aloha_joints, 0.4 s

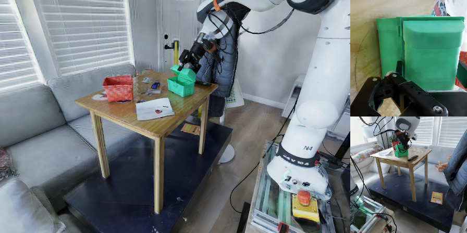R joints -9 5 -19 -114 44 107 -23, 559 -108 97, 23 62 -75, 28 70 66, 73. Camera 141 687 375, 43 -74 -51, -86 -51 2
[-0.151, 0.084, -0.331, -1.987, 0.775, 1.860, -0.405, 0.84]

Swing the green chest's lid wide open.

[-0.304, 0.252, -0.358, -1.923, 1.118, 1.561, -0.672, 0.38]
